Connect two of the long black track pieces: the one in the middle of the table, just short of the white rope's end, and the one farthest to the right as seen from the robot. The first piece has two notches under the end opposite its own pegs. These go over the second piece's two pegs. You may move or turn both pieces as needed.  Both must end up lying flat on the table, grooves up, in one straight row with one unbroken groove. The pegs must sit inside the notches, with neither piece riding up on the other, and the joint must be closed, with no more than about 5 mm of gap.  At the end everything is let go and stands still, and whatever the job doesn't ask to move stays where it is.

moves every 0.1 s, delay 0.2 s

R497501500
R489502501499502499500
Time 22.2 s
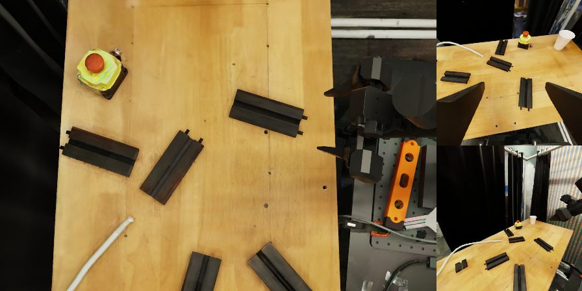C580 R543711295423563510515504599086

R479504503498504498500
R468508502498505498500
R458513502498506497500
R450519502497508496500
R445525500497509496500
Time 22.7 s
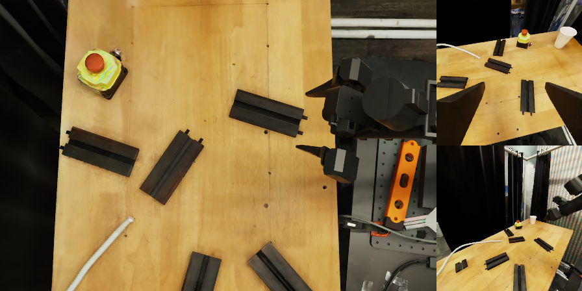C580 R533714295426566512521505598086

R442532497497509496500
R441539495498510497500
R442546493498510497500
R445551491499510497500
R451554489499510497500
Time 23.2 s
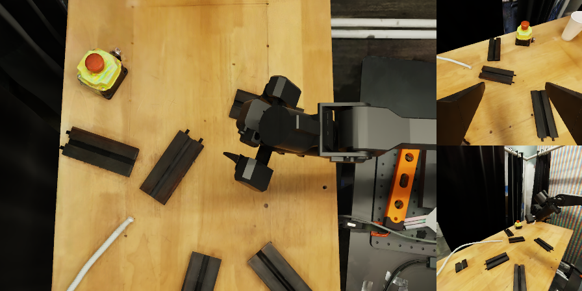C580 R502733294434572522538507592086

R457555488499509498500
R464552488500508499500
R471548488500507499500
R478540490500506500500
R485530492500504500500
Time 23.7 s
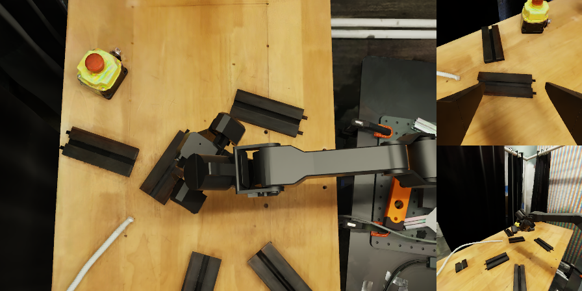C580 R482761288442575531551505586086

R491518496
R496506500
hold
R500498501
hold
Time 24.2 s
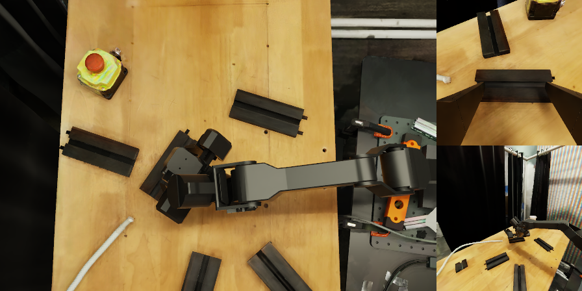C580 R478770285443575533554504584086

hold
hold
R498505500501501500500
R496510501
R495514502502501500500
R497514501
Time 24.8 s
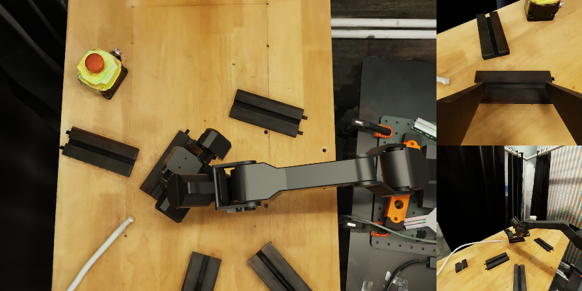C580 R477771286443575534555504583086

R496511501
R496512501
R496511502
R497509502
R499506501500499499500
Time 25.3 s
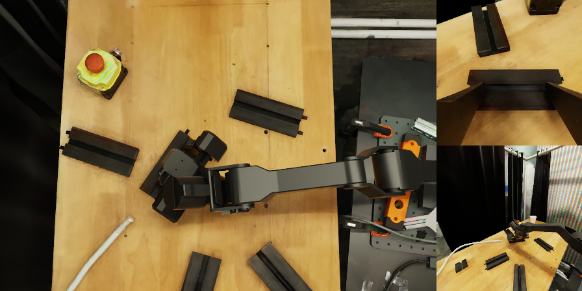C580 R475777287443574536556503583086

R501503499500498499500
R506501495500492499500
R511501493499488498500
R510502494499489498500
R511503494500490498500
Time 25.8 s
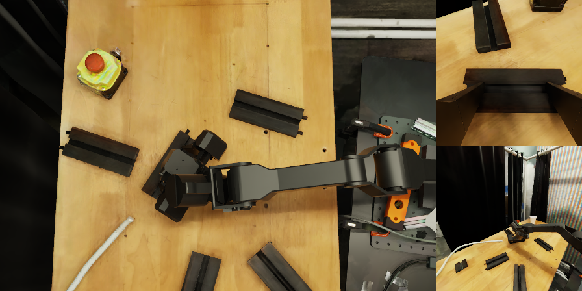C580 R477778286441575530548503588086

R513503495500488498500
R511502494500489498500
R511503496500489498500
R513504496500488498500
R511503496500490498500
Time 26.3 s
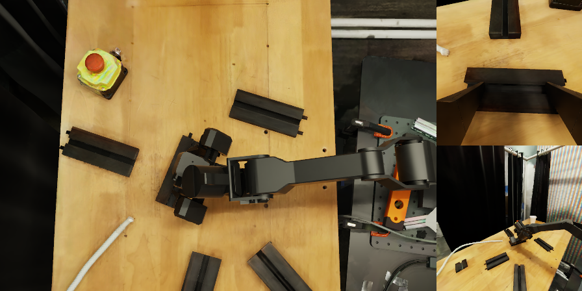C580 R482778284439577519533502595086

R512503497500490498500
R515503498500488498500
R512503497500489498500
R512503498500489498500
R514502498500488497500
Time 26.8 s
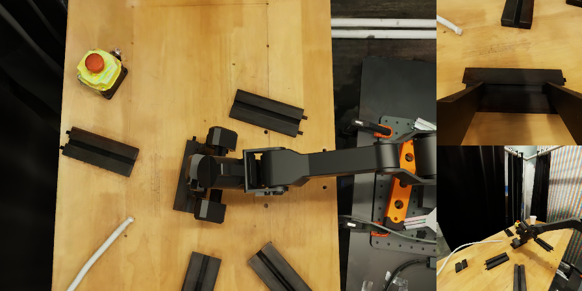C580 R488778282438578507514503599086

R512502499500490498500
R512502500501490498500
R514502500501488498500
R512502499500489498500
R513502501500489498500
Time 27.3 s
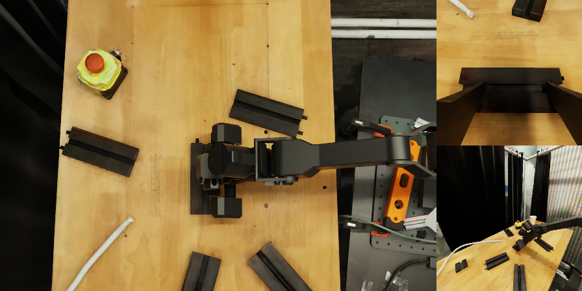C580 R494779282440580496497502600086

R515503502500488497500
R512502501501489498500
R512502502501490498500
R514502502501488498500
R512502503500489498500
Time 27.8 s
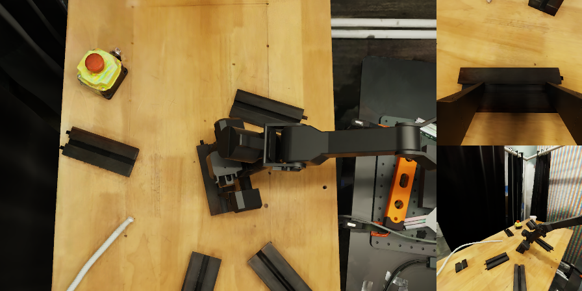C580 R500779283444582485478502597086

R512502504500490498500
R514501504501488498500
R512503503501489498500
R511502504501489498500
R513502506501488498500
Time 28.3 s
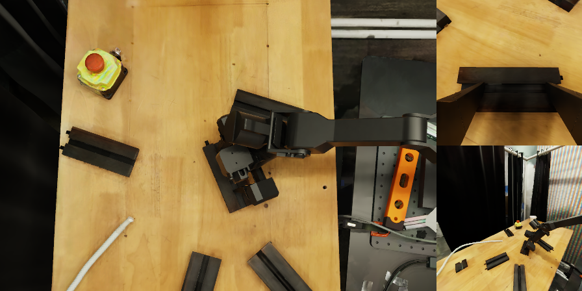C580 R506779285450583476459502591086

R511502505501489498500
R510501506501490499500
R510501506501490498500
R511502505501489498500
R508502504501492499500
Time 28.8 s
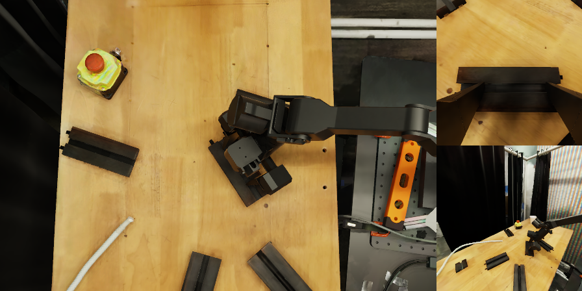C580 R512779288458585468442502581086

R505502503500495500500
R508484501501498500500
R512466499
R508473500
R503490499
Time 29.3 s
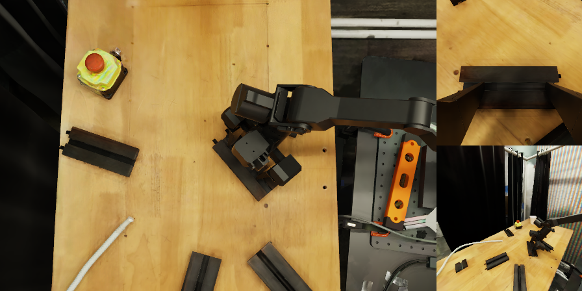C580 R515775290462586465436502577086

hold
hold
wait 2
R499501502501502498500
R499502507500507494500
R499503515500514490500
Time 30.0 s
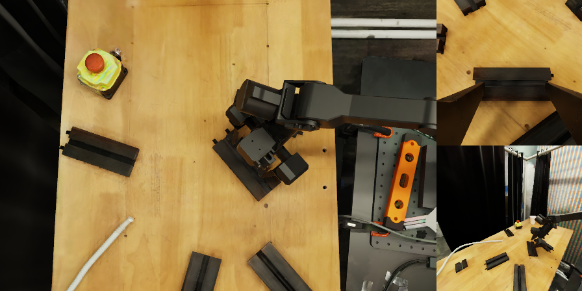C580 R517770290462586466436502577086

R500503523500521486500
R501503528500526483500
R504503531501530481500
R507503532502532481500
R510502532504532482500
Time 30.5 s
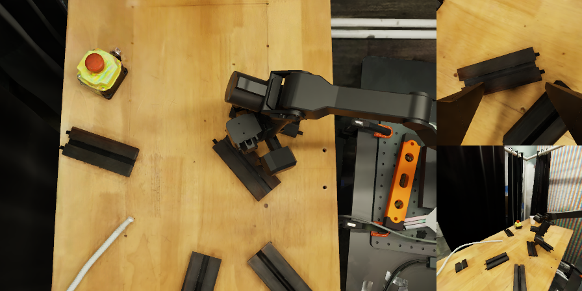C580 R517771299473593477465512593086

R512501531505531483500
R513500527505528485500
R512500523505524488500
R510500518505518491500
R506499510503511495500
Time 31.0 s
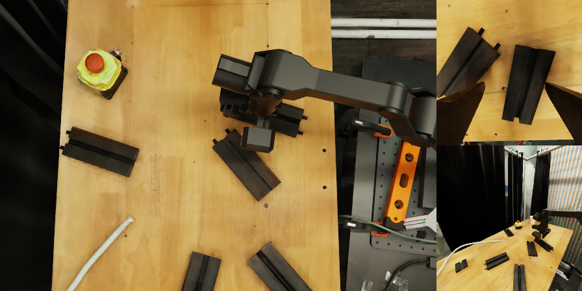C580 R522772313493600494519507598086

R503500505501505497500
hold
hold
hold
hold
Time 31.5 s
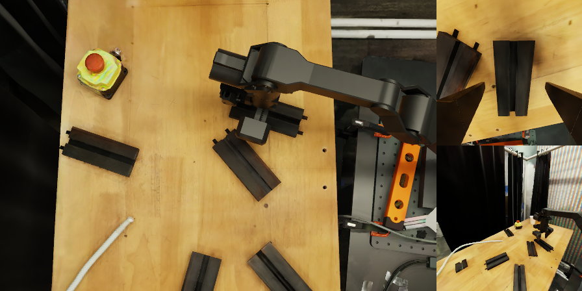C580 R523772317500600498532502595086

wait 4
R500505499
R500511499
R499514499
R499509499
R499508500
R500509500
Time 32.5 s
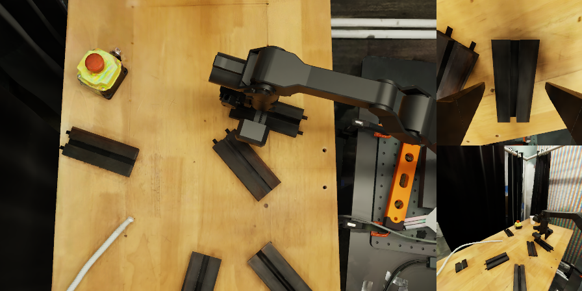C580 R523776317500600498532502595086

R500509500
R500508500
R500506500
R500503500500499501461
R500500500500500501461
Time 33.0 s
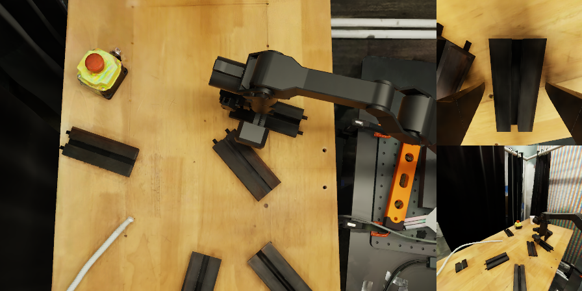C580 R523780317500600498532502595086

R499499500500500500476
R500500501501500500489
R499499500501500500489
R500500500500500500489
R503486499
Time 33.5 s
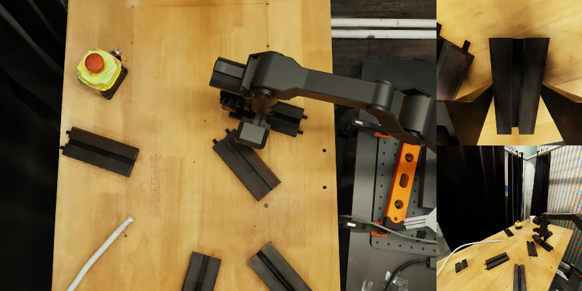C580 R523781316500600498532502595059

R508473497
R506479498
R502492499
hold
R500502500
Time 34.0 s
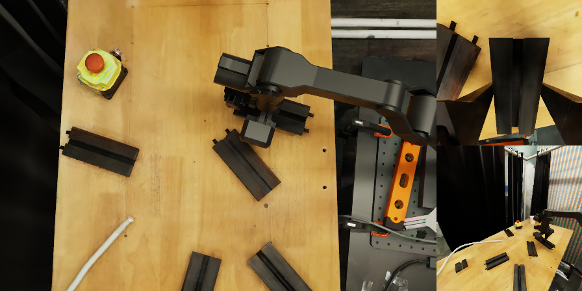C580 R525773316500600498532502595059

hold
hold
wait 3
R500499500500497500490
R502500499500493500490
R503500498500490500490
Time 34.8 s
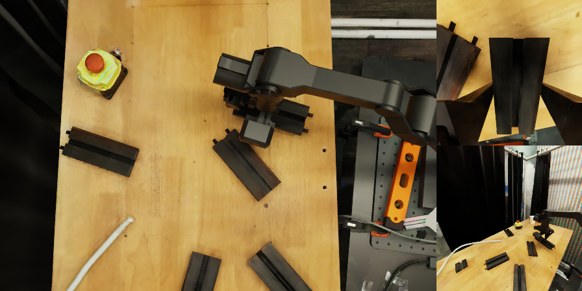C580 R525774316500600498532502595059

R503500498500488500490
R503500498500485500490
R504500497501482500490
R505500497501480500490
R505499496501479500490
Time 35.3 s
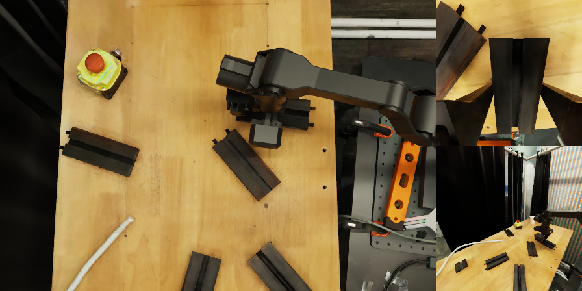C580 R527774315501600498509502600059

R506500496500477499490
R506500496500475499490
R507500496500474500490
R508500495501473500490
R508500495501472500490
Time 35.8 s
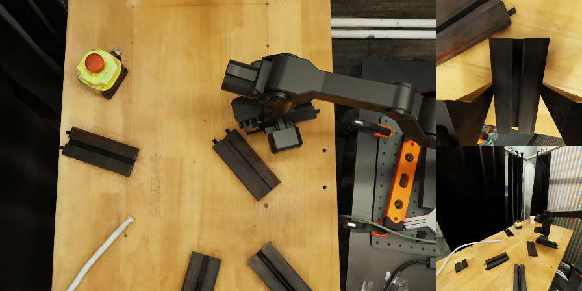C580 R530774313502600498469502595059

R508500495501471500490
R508500495501471500490
R508500494501471500490
R508501495500471499490
R508501495500471499490
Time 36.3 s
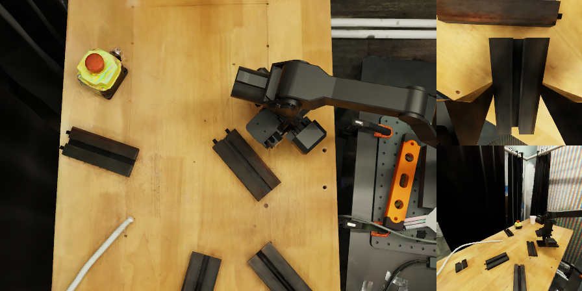C580 R534774311502600499431502572059

R508501495500472500490
R509501495501473500490
R508501496501475500490
R508502496501476500490
R507502496500477500490
